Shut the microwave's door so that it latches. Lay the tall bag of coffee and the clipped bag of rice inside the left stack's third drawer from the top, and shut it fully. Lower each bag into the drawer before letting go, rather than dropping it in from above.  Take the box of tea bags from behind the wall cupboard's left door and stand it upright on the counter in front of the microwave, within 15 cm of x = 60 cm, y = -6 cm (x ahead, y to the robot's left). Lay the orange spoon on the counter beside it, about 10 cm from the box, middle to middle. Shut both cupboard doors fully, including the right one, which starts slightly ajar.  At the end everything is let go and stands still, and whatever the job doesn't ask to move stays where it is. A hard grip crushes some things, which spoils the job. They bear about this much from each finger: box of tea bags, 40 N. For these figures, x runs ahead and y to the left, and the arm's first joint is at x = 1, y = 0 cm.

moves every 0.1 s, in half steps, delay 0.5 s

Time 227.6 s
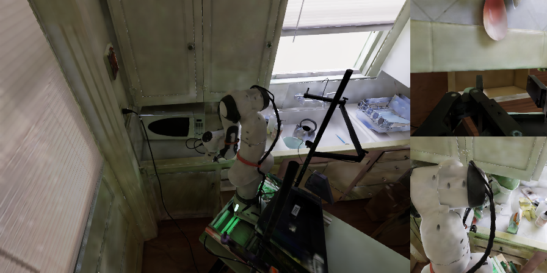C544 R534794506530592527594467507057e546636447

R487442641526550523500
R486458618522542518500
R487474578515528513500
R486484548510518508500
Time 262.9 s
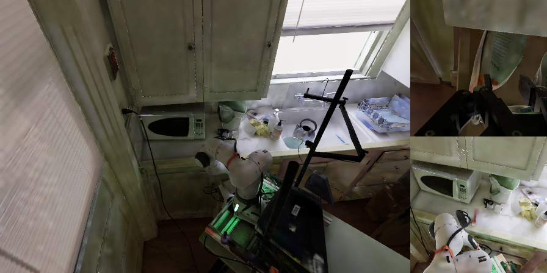C544 R554907496505583556598484514038e512744477

R521476355454518479483e509494511
R523498375461514483492
R521522406468510487492
R520542427473508491500
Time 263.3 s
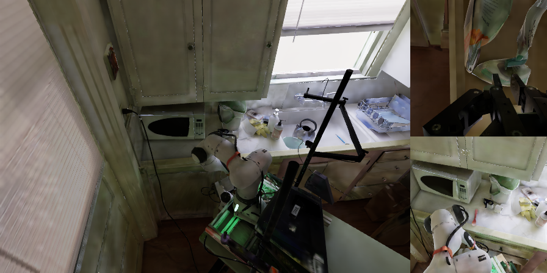C544 R556899478522591534596474509019e507736478

R514556452481504494500
R511564474487500496500
R505556497492496497500e532550504
R502546513496494499500e533536509
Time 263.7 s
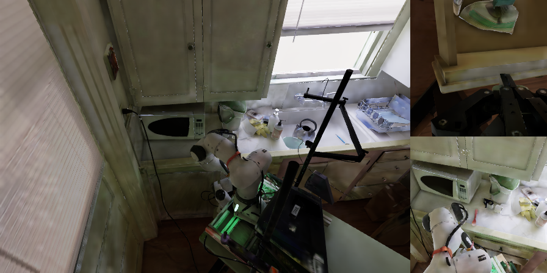C544 R559895459533593513594465507001e506733478

R497536528499494502500
R496530539503492503500
R491526558508488503500
R487524571511484504500
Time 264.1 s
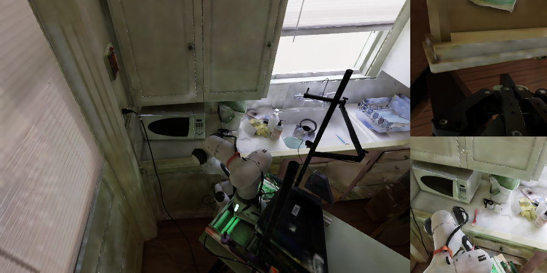C544 R562899451538592505592462509000e508739477

R481524601522476505500e513500511
R474522628527468507500e511496512
R469518646533464509500
R465512651534460511500
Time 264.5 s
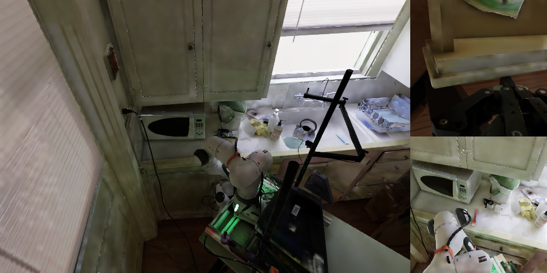C544 R562903454537593506592462511000e511742478

R460506651536458512500
R459502649538458513500
R456500646538458513500e503500503
R455498641537458514500e501506498
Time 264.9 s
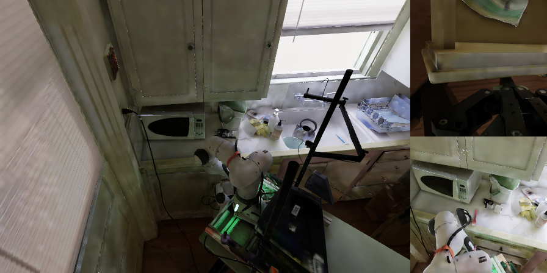C544 R562905463536592517591462517000e512742479

R459500623534464513500
R467502607528468511500
R472506584522476509500
R476508566516478509500
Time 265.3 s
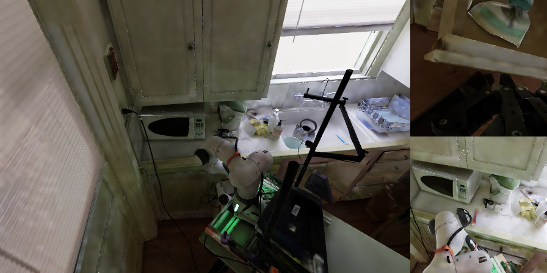C544 R560906482526588538588461529000e512742479

R479510550512484508500
R480510540508486507500
R480510535508488507500
R480510534508488507500
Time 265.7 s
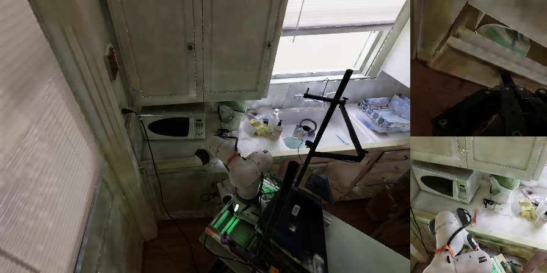C544 R556905498514582556583460538000e512742479

R479510539508488507500
R479508546510488508500
R479508546508490507500
R479506544508492507500
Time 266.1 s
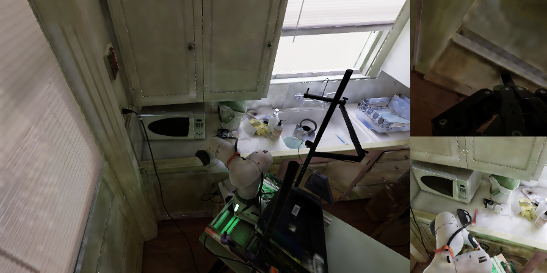C544 R555905504509579561581459541000e513743479

R479506544508494507500
R479506544508494507500
R479506544508496507500
R479506544508496507500
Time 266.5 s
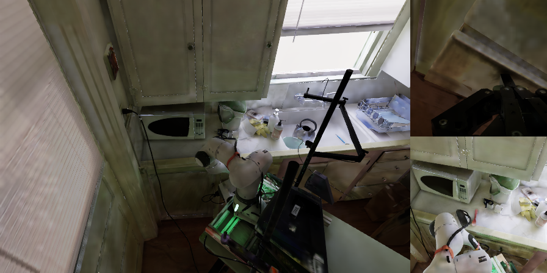C544 R555905504506578562580459544000e513745478

R479504544508496507500
R479504544508496507500
R482498509499502504500
R488492473489508501500
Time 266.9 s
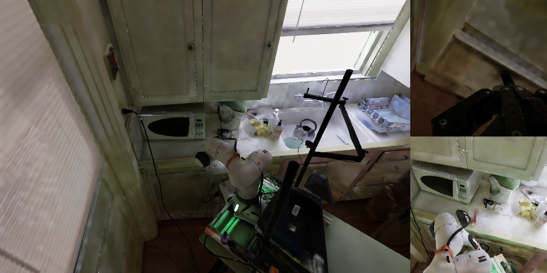C544 R555905504505578562580459545000e513745478

R488480441482514498500
R489466412472518495500
R481440403468522496514
R476420406467524498500
R466388417466524499506
R458366423466524501500
R448338434465524505500
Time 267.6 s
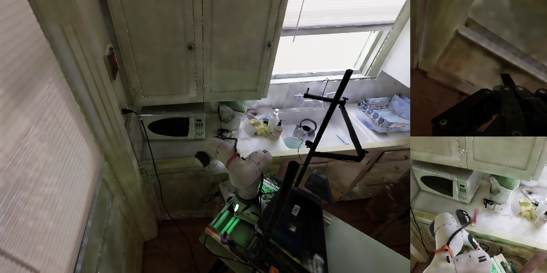C544 R555905500507581559581461544000e512743478

R439318442465522510500e530288542
R434302457467520517509e563272544
R435294466470520520509
R442288483472516522510
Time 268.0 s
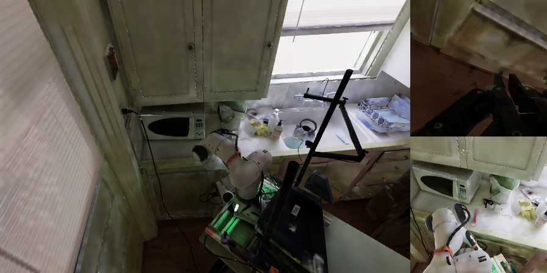C544 R553899489513588546584466542014e509735480

R444286492475514525500e642270509
R442286504476510528508e659278490
R442288515480508529505
R453290533482506530508
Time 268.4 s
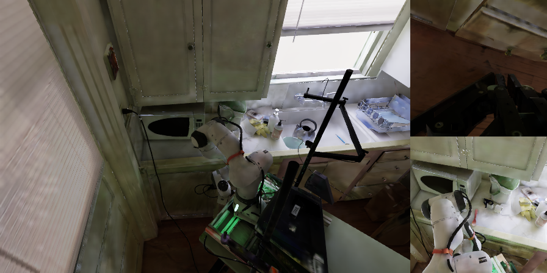C544 R545876479514595528590476537014e510708484

R460292546483504532505e677334430
R466296558487500534508e671358417
R475302570489498534505
R485320577496498530508
